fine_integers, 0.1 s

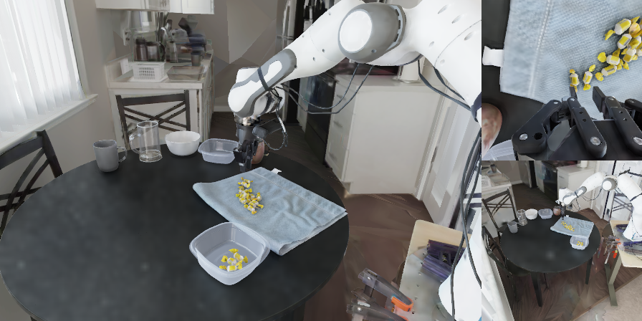R 686 -264 74, 0 2 -100, -3 100 2, 30. Camera 152 589 550, 50 -76 -41, -83 -55 2
68610,-26382,7378,418,-31403,-277,3045

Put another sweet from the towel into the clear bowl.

69379,-26912,7059,542,-31373,56,3036
